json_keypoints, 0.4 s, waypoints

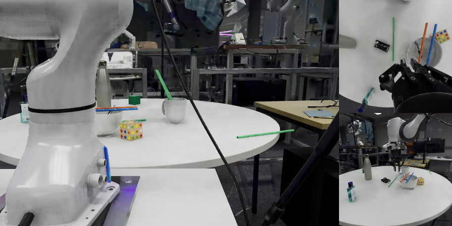R 547 97 141, 8 -20 -98, -95 -33 -1, 26. Camera -490 -190 262, 98 0 -19, 0 -100 0
{"arm": {"points": [536.8, 121.2, 258.6, 568.5, 104.4, 141.8, 525.1, 89.5, 141.2]}}

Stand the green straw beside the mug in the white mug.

{"arm": {"points": [574.9, 193.8, 156.5, 620.6, 137.0, 58.4, 577.3, 121.3, 58.2]}}
